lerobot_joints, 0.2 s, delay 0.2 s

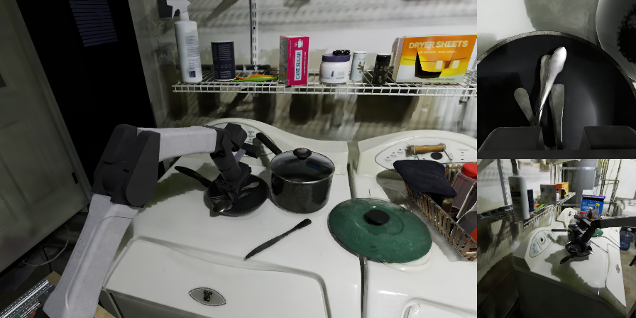R joints -3 135 115 -47 3 7, 513 -30 26, 40 -8 -91, -18 -98 0, 7. Camera -14 -373 542, 74 44 -50, 49 -87 -5
{"j1.pos": -2.8, "j2.pos": 134.6, "j3.pos": 115.0, "j4.pos": -46.7, "j5.pos": 3.2, "j6.pos": 6.8, "grip.pos": 10}

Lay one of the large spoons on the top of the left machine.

{"j1.pos": -3.1, "j2.pos": 130.4, "j3.pos": 123.0, "j4.pos": -55.6, "j5.pos": 3.1, "j6.pos": 6.6, "grip.pos": 0}
